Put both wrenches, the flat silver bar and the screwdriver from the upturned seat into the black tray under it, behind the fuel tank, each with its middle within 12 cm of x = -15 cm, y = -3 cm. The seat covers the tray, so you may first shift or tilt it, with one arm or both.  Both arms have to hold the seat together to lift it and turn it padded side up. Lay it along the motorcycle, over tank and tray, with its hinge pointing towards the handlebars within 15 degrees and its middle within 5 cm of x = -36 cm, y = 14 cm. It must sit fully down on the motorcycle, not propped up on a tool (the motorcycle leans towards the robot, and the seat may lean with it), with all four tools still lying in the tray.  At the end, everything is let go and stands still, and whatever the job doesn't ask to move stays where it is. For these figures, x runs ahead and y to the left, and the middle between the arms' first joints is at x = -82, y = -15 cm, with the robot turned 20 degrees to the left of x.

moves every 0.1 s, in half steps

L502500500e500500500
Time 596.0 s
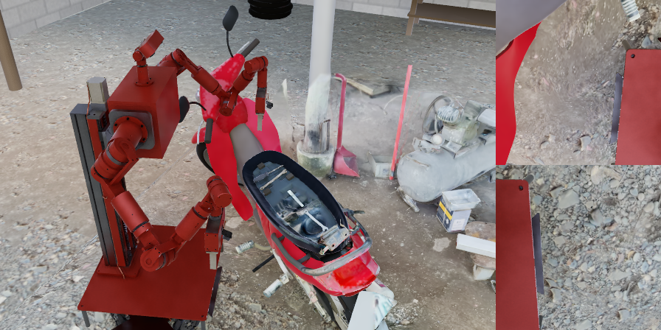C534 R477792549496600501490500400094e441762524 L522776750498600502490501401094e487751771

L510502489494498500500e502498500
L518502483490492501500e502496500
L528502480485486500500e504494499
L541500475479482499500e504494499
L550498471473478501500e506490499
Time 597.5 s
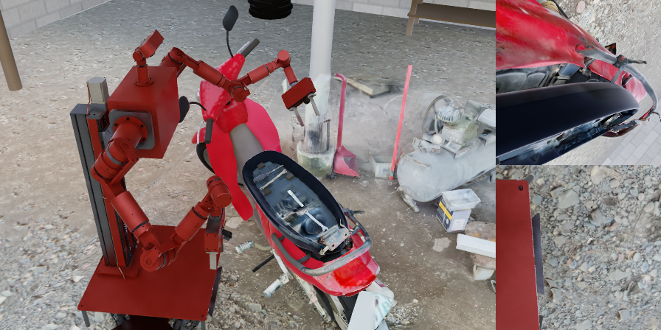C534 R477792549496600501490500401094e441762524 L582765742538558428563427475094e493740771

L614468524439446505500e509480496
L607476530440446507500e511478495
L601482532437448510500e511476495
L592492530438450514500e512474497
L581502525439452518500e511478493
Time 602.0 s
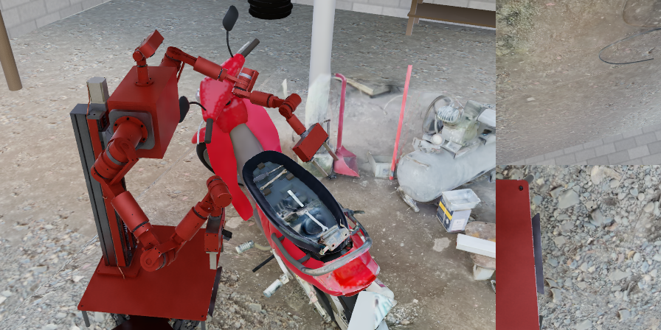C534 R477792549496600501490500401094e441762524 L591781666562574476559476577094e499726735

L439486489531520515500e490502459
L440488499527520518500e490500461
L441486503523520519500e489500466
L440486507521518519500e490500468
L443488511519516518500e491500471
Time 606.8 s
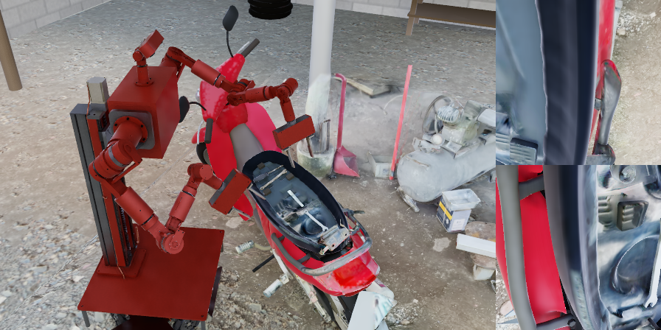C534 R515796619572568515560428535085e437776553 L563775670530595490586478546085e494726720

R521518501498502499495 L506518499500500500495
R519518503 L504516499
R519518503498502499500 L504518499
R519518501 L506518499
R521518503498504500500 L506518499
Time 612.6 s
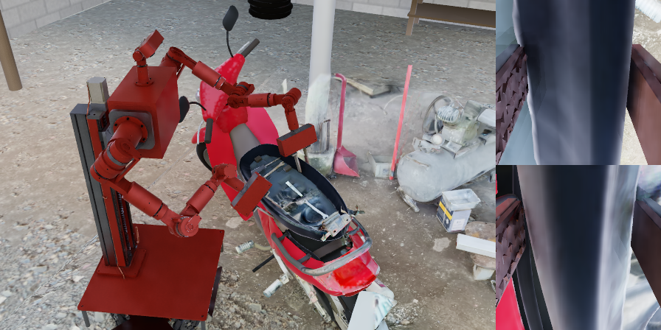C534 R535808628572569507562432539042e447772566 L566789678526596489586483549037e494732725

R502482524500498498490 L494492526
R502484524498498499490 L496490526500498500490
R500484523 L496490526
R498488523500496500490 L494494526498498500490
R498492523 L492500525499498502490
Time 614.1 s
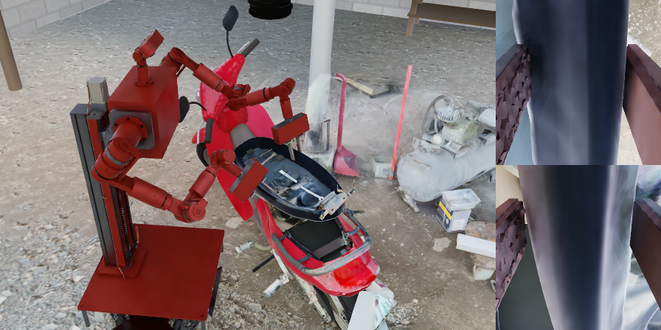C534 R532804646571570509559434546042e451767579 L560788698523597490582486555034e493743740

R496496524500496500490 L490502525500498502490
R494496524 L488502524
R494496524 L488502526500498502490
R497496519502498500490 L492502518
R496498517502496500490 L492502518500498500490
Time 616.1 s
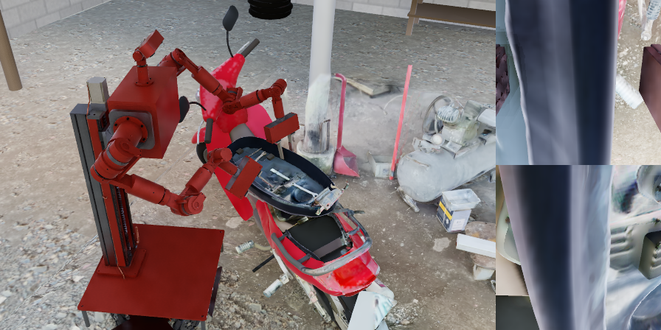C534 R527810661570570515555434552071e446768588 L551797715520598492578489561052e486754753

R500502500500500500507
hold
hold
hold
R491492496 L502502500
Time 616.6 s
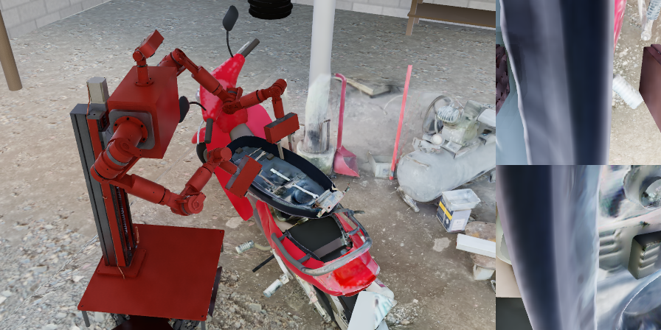C534 R527809662570570516554434551075e446768589 L552797715520598491578489561052e486754753

R483484496 L502506500
R481482497 L502508500
R483482496 L502508500
R484484496 L502506500
R486486495 L502506500
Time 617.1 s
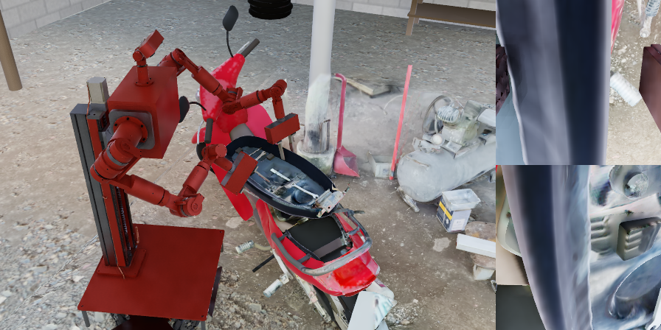C534 R522804661570569516554433551075e445769588 L552798715521597491578489561052e486754753

R489490497 L500506500
R489490497 L500504500500500500460
R489490497 L500502500500500500460
R489490499 L502500501502500500461
R491492498 L502500501502500500461
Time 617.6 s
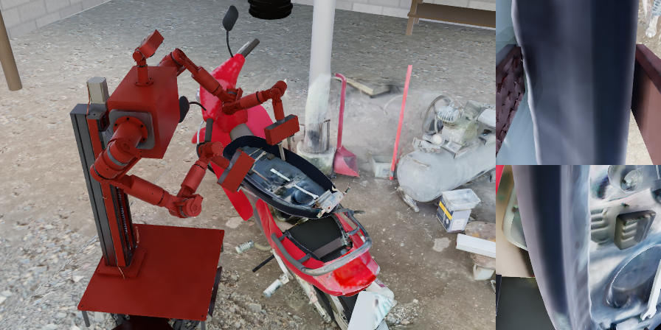C534 R519802660570569516554433551075e445769587 L552798713520598491579490561040e486755752

R493494498 L503500503500500500461
R493494498 L500502502
R493492498
R494494500
R496496499
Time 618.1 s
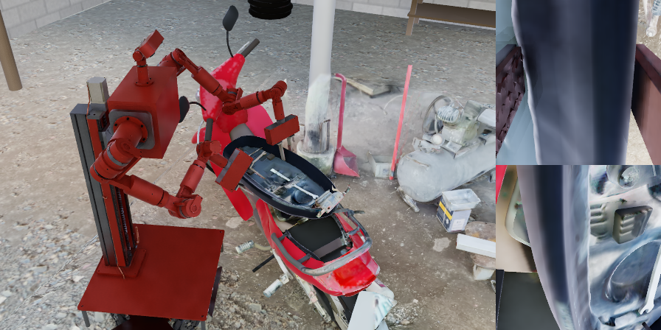C534 R517800660570569516554433551075e444769587 L552798713520598490579490561040e486754752

R496496499
R496496499
R496496499
R496496499
R496496499
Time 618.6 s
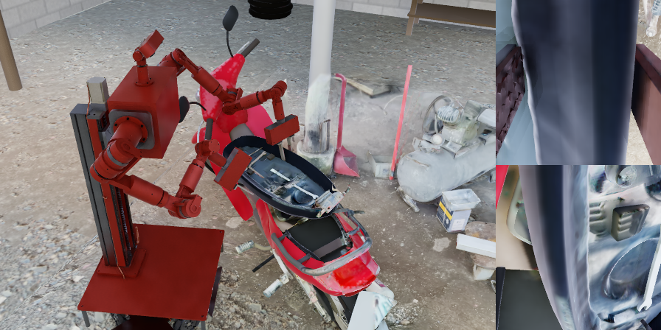C534 R516799660570569516554433551075e444769587 L552798713520598490579490561040e486754752

R498498499
R498498500
R496496499
R496496499
R498498499
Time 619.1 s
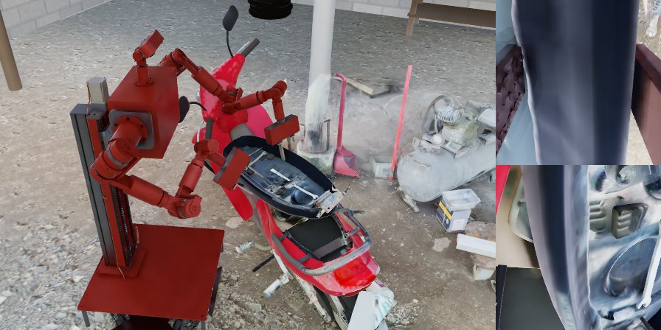C534 R515798659570569516554433551075e444770587 L552798713520598490579490561040e486754752

R498498499
R496498499
R496496499
hold
hold
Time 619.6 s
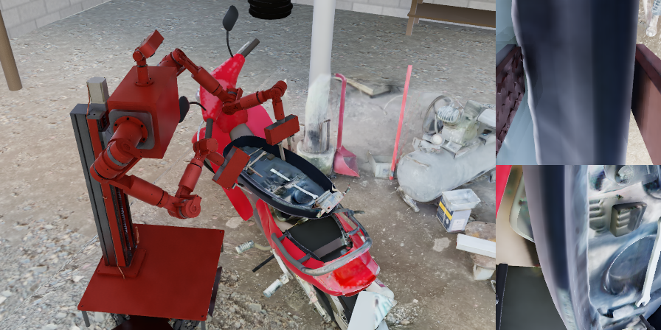C534 R515797659570569516554433551075e444770587 L552798713520598490579490561040e486754752

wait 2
R503502497499498502500e502498500
R512506491501494510500e508498490
R522504482507488519500e516496475
R533494477514482523500e522496463
R544472472522478521500e524494457
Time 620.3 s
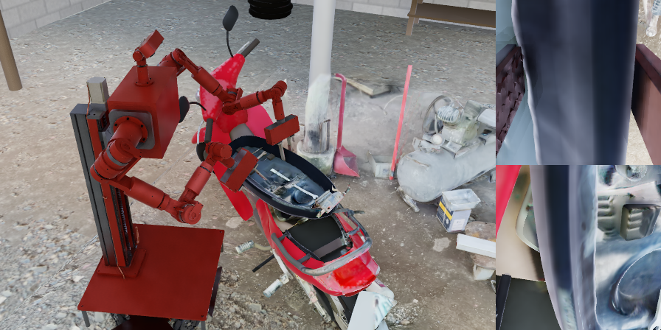C534 R520797655557577528557438554075e447769582 L552798713520598490579490561040e486754752

R549446473528478513500e525492452
R554422470532478504500e525490452
R552414468530480496500e520490458
R543420468525486494500e516490467
R528444478517494496500e509494479
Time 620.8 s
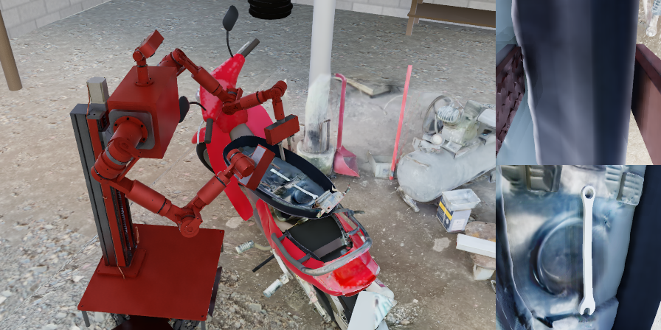C534 R532778647549567556549426546075e452766571 L552798713520598490579490561040e486754752

R510480491508498498500e502498491
hold
hold
hold
hold
R509508502498502500460
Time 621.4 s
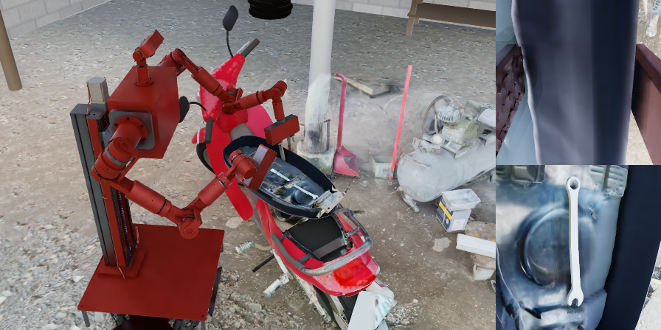C534 R534776646549566557549425545067e453766570 L552798713520598490579490561040e486754752

R519516503498502499460
R520518505500502498475
R520516505500502498493
R522516505
R522518505498500499500
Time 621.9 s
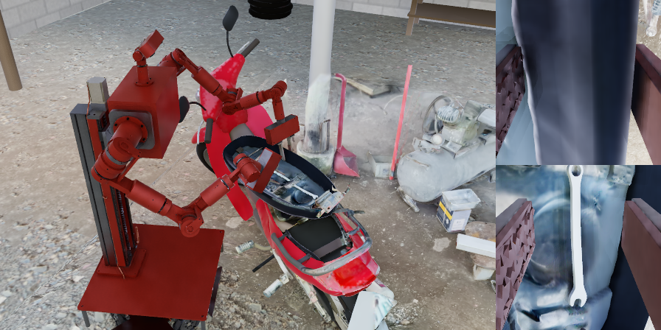C534 R539781647551566556548425545034e454766571 L552798713520598490579490561040e486754752

R522516505
R519516503498502499500e511492493
R519516503e511492493
R522516505
R522516505498502499500
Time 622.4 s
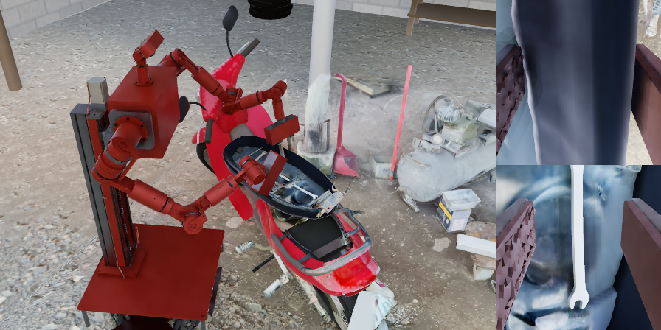C534 R545786648552566554548425546034e456764572 L552798713520598490579490561040e486754752

R521516503
R522516505500502498500
R522516505499502496500
R522518505
R520516505
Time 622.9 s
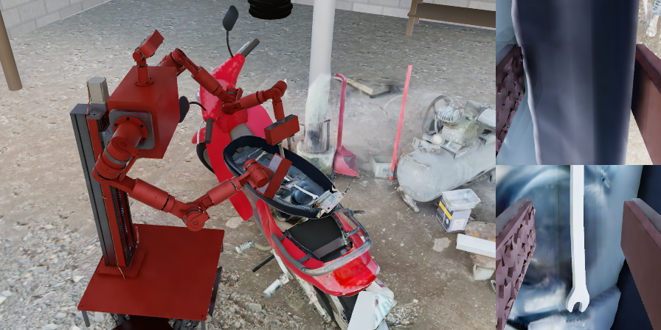C534 R551790649554566552547425546034e457763573 L552798713520598490579490561040e486754752

R520516505498502499500
R520516505
R522516505e513488501
R522516505498502499500
R522514505
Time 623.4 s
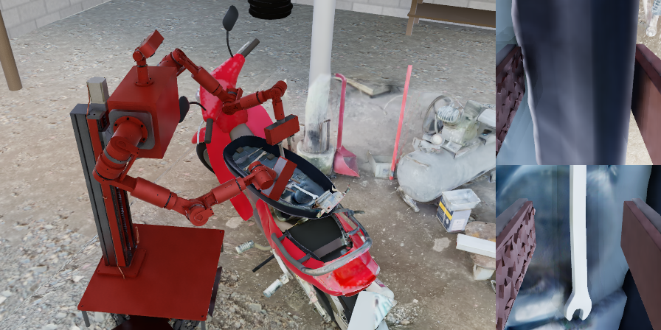C534 R557795651556566550547425547034e459760575 L552798713520598490579490561040e486754752

R522516507
R522516505500502498500
R517512504
R517514508
R518516512498500499500
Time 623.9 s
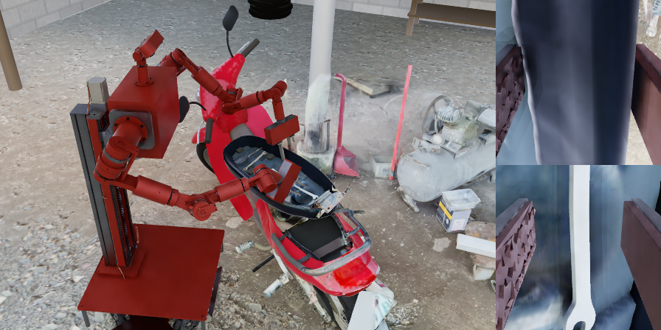C534 R562799652557566549547425547034e461757579 L552798713520598490579490561040e486754752

R516516513
R518516512
R518518512
R516516513
R510510508
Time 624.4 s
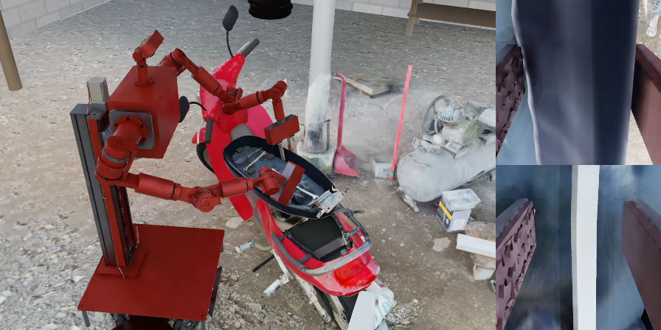C534 R566804655557567548547426548034e464753583 L552798713520598490579490561040e486754752

R505502503500500500466
R502500501500500500466
R500498502500500500482
R500500500500500500490
R500500500500500500490
R500500500500500500490
R496488499
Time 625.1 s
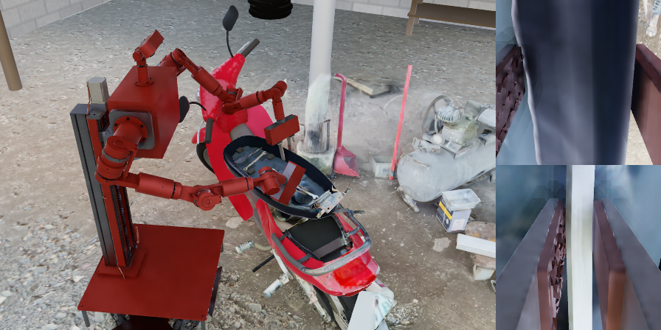C534 R566804656557566548547425548010e464752584 L552798713520598490579490561040e486754752

R493476498
R493474496
R493476496
R493474496
R493476496
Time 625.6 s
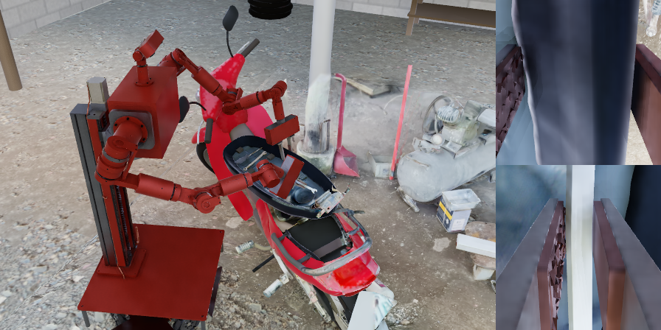C534 R564796656557566549546425547010e464753582 L552798713520598490579490561040e486754752

R493476496
R493474496
R497484497
R500496498
hold
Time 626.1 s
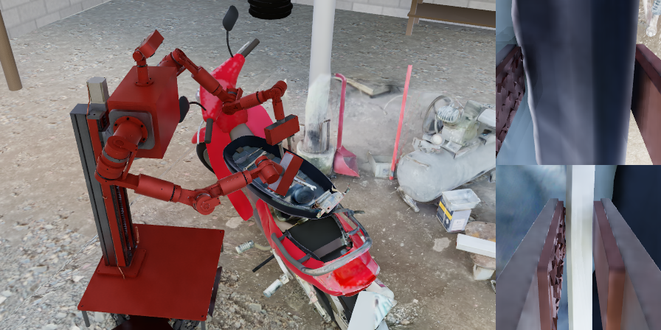C534 R563792655557566549546425548010e464754580 L552798713520598490579490561040e486754752

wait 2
R494500491502504501490
R487500481505508503490
R483504475505508505490
R485504475507506504490
R485502475507508502490
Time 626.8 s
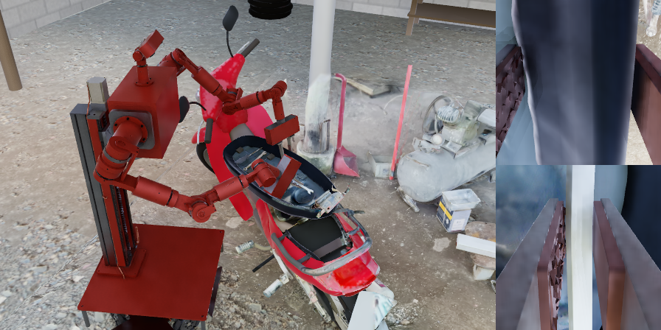C534 R560792650558565548551424541010e461758576 L552798713520598490579490561040e486754752

R485502475505508503490
R484502477505506505490
R490502486503504503490
R492502485502504501490
R488500478505506503490
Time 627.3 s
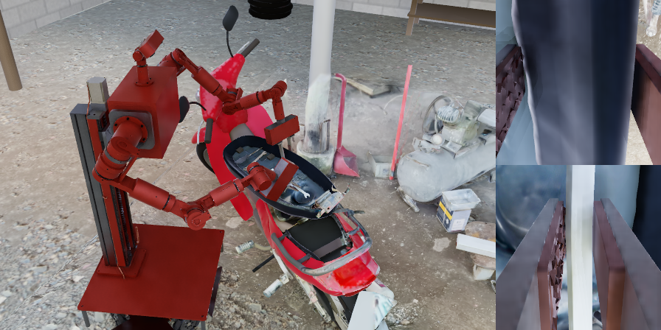C534 R557792645559565548555424535010e457762573 L552798713520598490579490561040e486754752

R485502475505508505490
R484502477505508505490
R484502477505508505490
R485502475507508504490
R485502475507508502490
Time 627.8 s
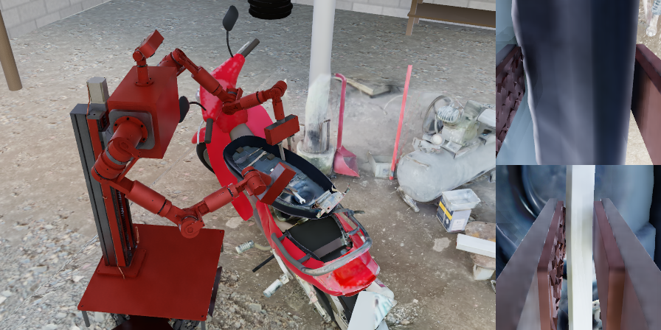C534 R553792638560564547560425526010e453766569 L552798713520598490579490561040e486754752

R490502486
R492502485503504503490
R488502478505506505490e491508482
R487502474505508505490
R487500474505508505490
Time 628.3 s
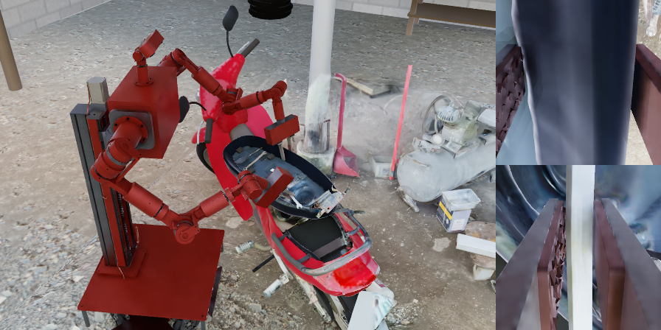C534 R550793633561564547564426519010e450769565 L552798713520598490579490561040e486754752

R486500477505508503490
R486502477507508502490
R486502479505506505490
R490502476505506505490
R493500473507508504490
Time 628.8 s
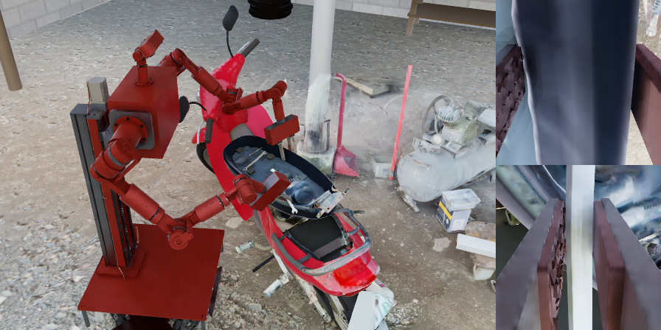C534 R546793627561564546568428510010e445772562 L552798713520598490579490561040e486754752

R495500472507510504490
R493500473507510504490
R493502473505508505490
R494502477505506505490
R498500478505508505490
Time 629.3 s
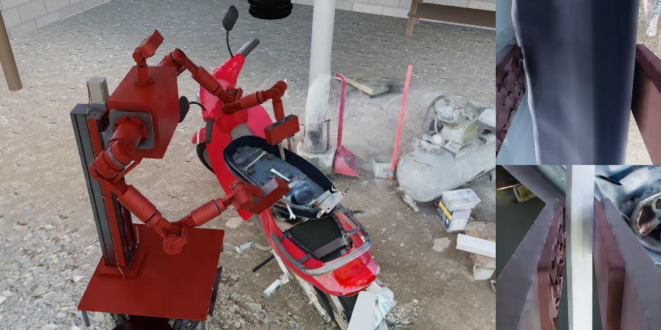C534 R545793620562564545572430500010e442774560 L552798713520598490579490561040e486754752

R501500473507510504490
R503500472507508504490
R503500472507508504490
R503498472507510504490
R502500477505508505490
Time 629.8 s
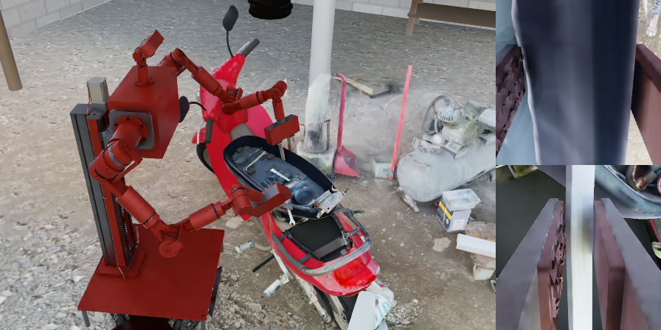C534 R546793613563564544574434490010e441774557 L552798713520598490579490561040e486754752

R505500478505508505490
R508498473507508504490
R510498473507508504490
R508498473507510504490
R508498473507510504490
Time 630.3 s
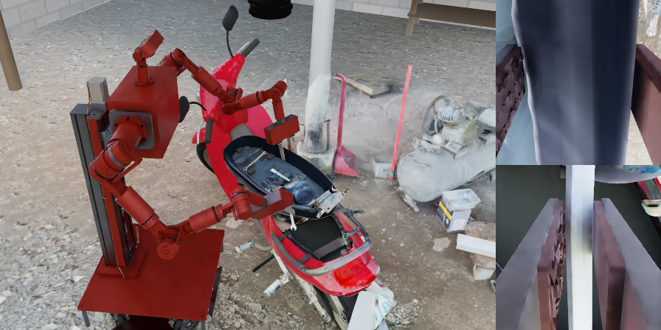C534 R548792606564563543575438479010e441774556 L552798713520598490579490561040e486754752

R507500478505508505490
R508500475505508505490
R508498473507508504490
R508498473507510504490
R508498473507510504490
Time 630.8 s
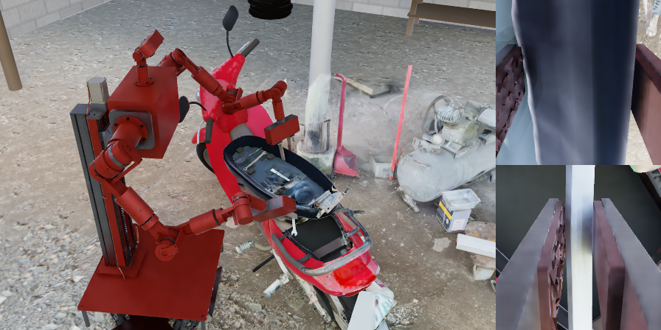C534 R550792599565564542576443469010e441774554 L552798713520598490579490561039e486754752

R508498475507508504490
R507500478505506505490
R507500478505508505490
R508498475507510504490
R508498473507508504490
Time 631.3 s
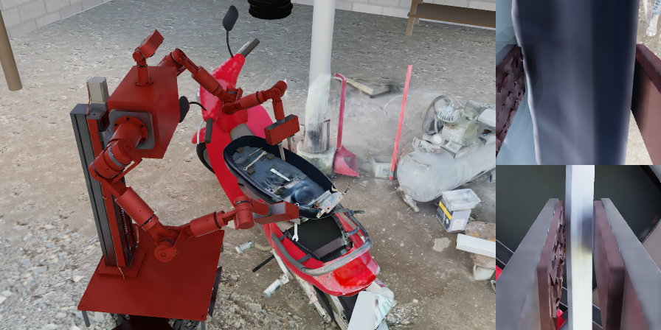C534 R552792592565564540576449460010e442773553 L552798713520598490579490561039e486754752

R508498473507508504490
R508498473507510504490
R508500475507508504490
R509500477507508504490
R510500475508510506490
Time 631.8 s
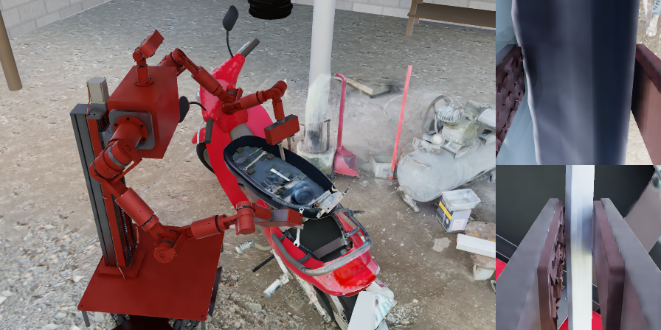C534 R554792586566564540574455450010e443772551 L552798713520598490579490561039e486754752

R510500475508510506490
R510498475507510504490
R509500477507510504490
R514504482510514508490
R521508484513518509490
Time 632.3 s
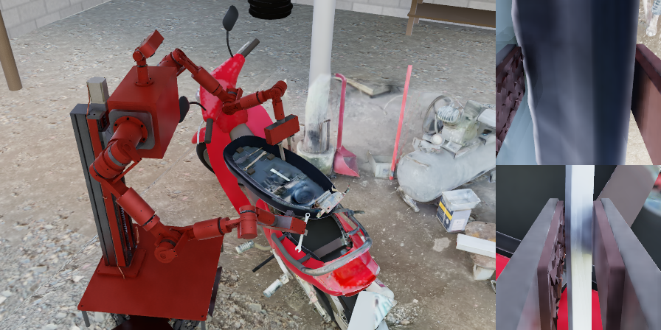C534 R557793579566565537570465438010e445771551 L552798713520598490579490561039e486754752

R521508486512516507490
R518510499512514507490
R519514510510514508490
R520514515510514508490
R518512512510512506490
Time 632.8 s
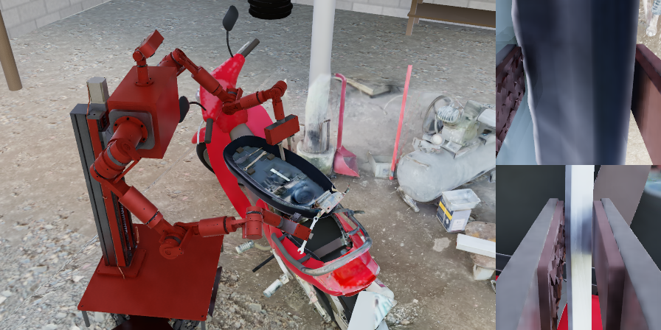C534 R562797580566567535563477426010e448769554 L552798713520598490579490561039e486754752

R516512514510510506490
R515512517508510506490
R517512518508512506490
R517514518510512506490
R514512515507508504490
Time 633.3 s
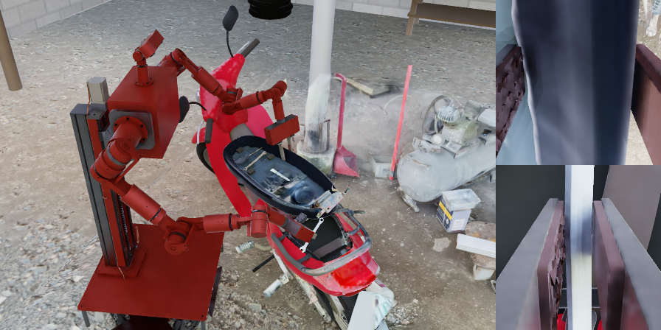C534 R566800584566568534556487418010e451767559 L552798713520598490579490561039e486754752

R514510513507508504490
R517512516509512504490
R515514519507512504490
R515514519508510506490
R512508514507508504490
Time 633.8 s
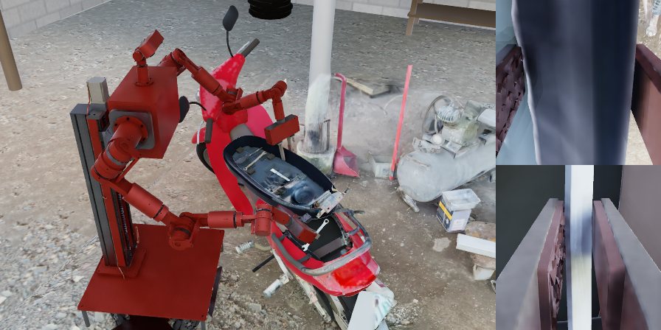C534 R570804588566568532548496412010e453766563 L552798713520598490579490561039e486754752

R513512511505506503490
R515518511503504503490
R517520510502504501490
R517518510504504501490
R515518511505504503490
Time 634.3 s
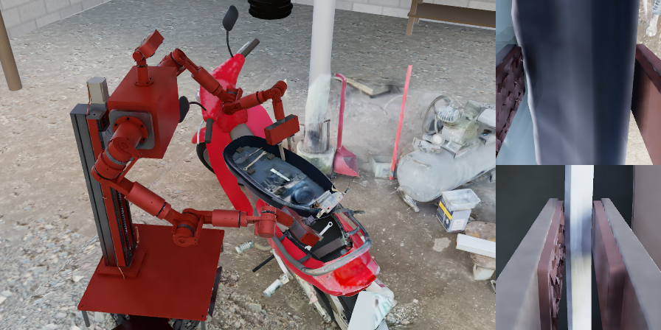C534 R574809591565569532544500410010e456763565 L552798713520598490579490561039e486754752

R515518511503506503490
R513516509
R514516507
R514520507
R514522507
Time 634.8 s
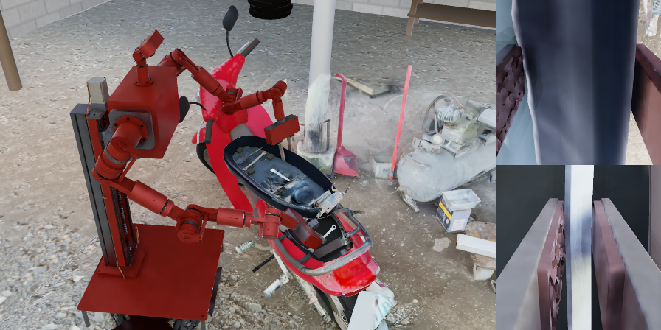C534 R577815593565569531541502409010e459760566 L552798713520598490579490561039e486754752

R514522505
R514518505
R514518505
R509514504
R504502501502500500518
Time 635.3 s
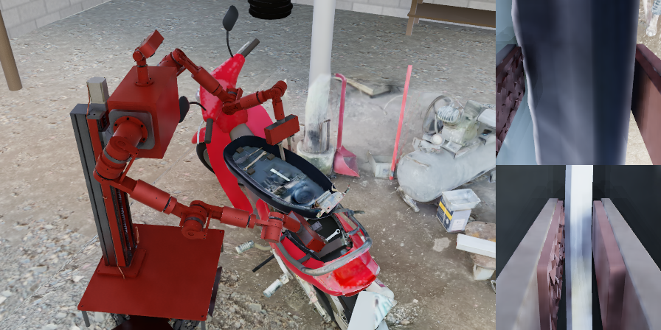C534 R580819594565569531541502409014e463756566 L552798713520598490579490561039e486754752

R502498500502500500518
R500500500500500500509
hold
hold
hold
R495490497
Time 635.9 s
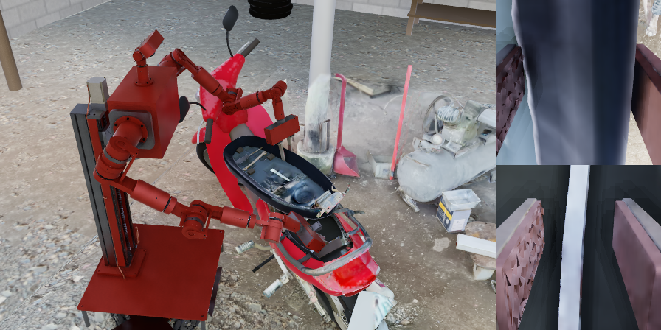C534 R580818594565569532541503409027e463756566 L552798713520598490579490561039e486754752

R493478496
R489478497
R488476495
R488478495
R491476496
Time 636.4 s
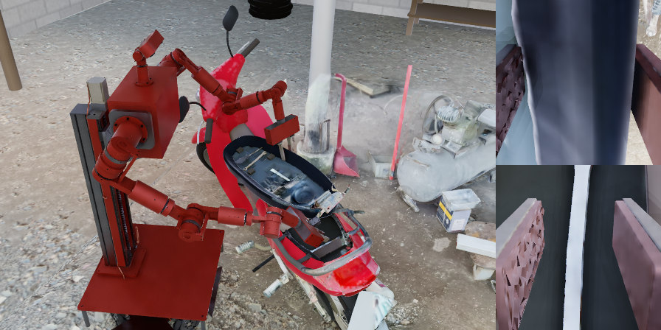C534 R578811593566568532541503409027e460759566 L552798713520598490579490561039e486754752

R491478496
R495492497
hold
hold
hold
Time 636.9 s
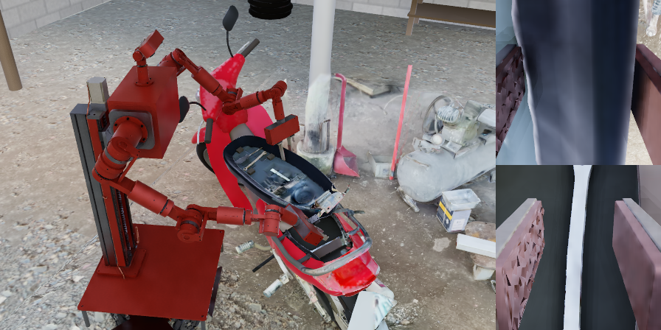C534 R578809593566568532541503409027e459760566 L552798713520598490579490561039e486754752

R488496503502502500540
R477492506504506501540
R473492507505506503538
R475492506505506503518
R475492506505506503505
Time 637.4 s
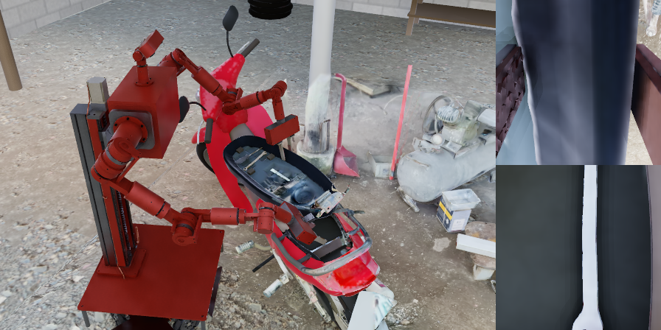C534 R572807593566568531536507407081e454765567 L552798713520598490579490561039e486754752

R475492508505506503500
R473490509507506502500
R475492506504506501500
R477494506505506503500
R475492508505506503500
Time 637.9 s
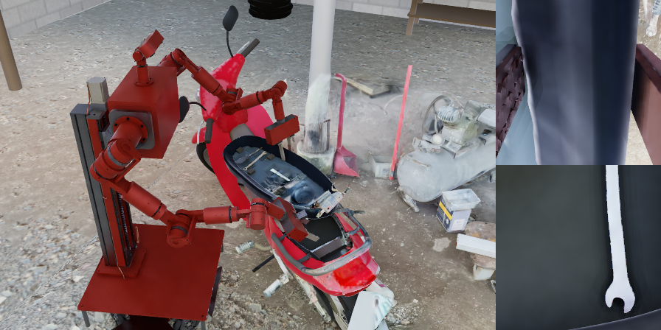C534 R565804595567568530531512406081e449769570 L552798713520598490579490561039e486754752

R475490508505506503500
R475492508507506502500
R475492508507506502500
R473494509505506503500
R475492506504506501500
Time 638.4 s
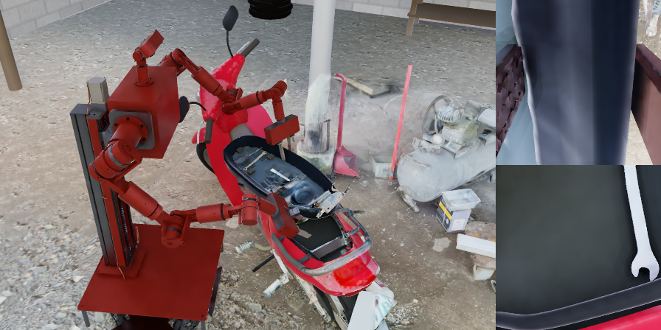C534 R559801597567568530525517405081e443772573 L552798713520598490579490561039e486754752

R477492506504506501500e483512496
R478494510505506503500e485510498
R479494514507508502500
R477496516507508502500
R475496517507508504500
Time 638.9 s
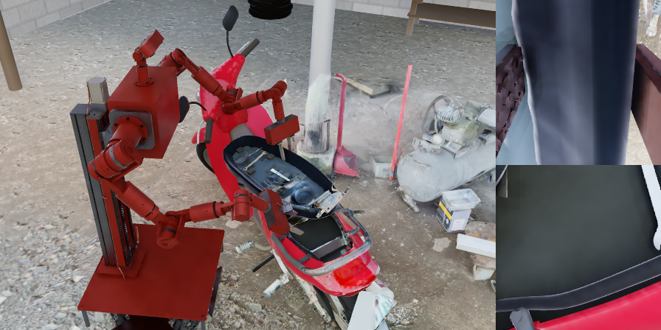C534 R553800600568567529518524404081e438774575 L552798713520598490579490561039e486754752

R477494516507508504500
R477494516507508502500e483508498
R483496513504506501500e487508491
R485500514505506503500
R485500520507508504500
